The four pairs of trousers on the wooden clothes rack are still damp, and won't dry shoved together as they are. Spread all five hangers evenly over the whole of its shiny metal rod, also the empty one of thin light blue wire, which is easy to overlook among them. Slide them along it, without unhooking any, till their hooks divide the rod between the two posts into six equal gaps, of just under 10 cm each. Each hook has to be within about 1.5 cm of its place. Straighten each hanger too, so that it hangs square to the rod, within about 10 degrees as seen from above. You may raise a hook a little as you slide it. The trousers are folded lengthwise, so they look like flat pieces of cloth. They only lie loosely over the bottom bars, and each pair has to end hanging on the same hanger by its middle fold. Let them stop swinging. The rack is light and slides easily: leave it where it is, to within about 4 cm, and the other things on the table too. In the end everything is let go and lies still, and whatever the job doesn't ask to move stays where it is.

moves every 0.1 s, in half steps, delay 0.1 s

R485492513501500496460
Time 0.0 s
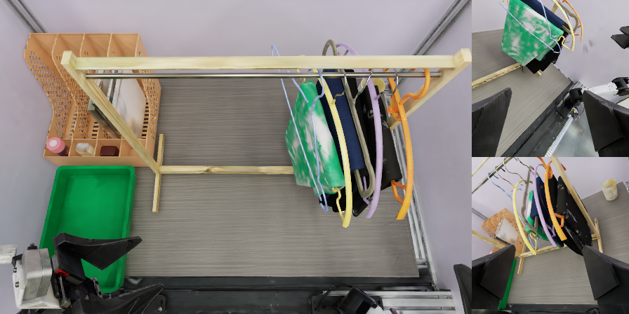C568 R585617252490504599583556506089 L462621254578497562555457428090

R468486525500498492460
R447474541503496486460
R430464555504494482472
R425458561508492480476
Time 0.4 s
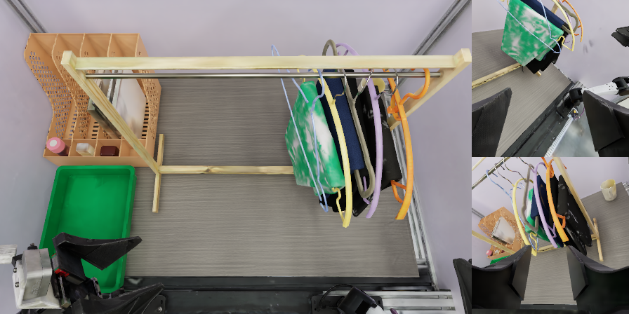C568 R580616256490506599586551505036 L462621254578497562555457428090

R426456562511492480487
R430454561515492481500
R437452556515492484500
R436454558517492483500
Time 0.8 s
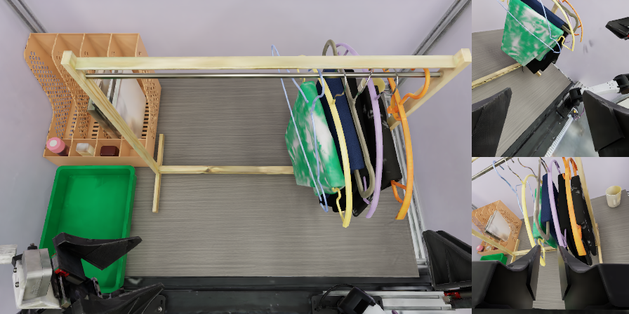C568 R569613266487507599591541509024 L462621254578497562555457428090

R435454562517490483500
R438458562517492483500
R438460565518492484500
R438462565519492483500
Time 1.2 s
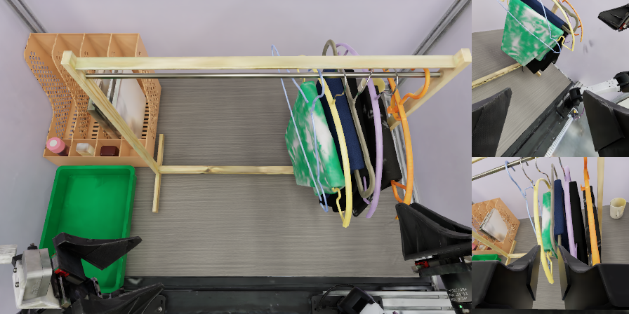C568 R559610276485506599594531513024 L462621254578497562555457428090

R442462563519492483500
R445462563521492484500
R446464568522492483500
R450466563521492484500
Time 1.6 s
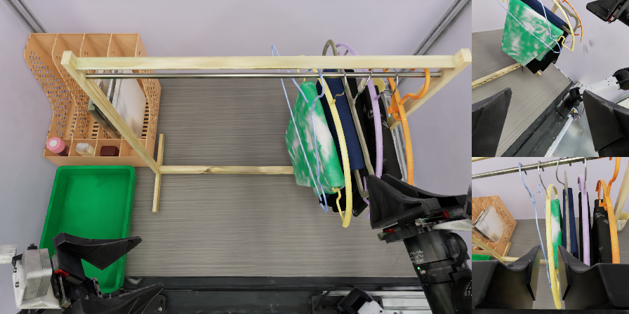C568 R549609287481505598596520517024 L462621254578497562555457428090

R452466562521492484500
R459466555522492485500
R466468547522494488500
R477466536522494491500
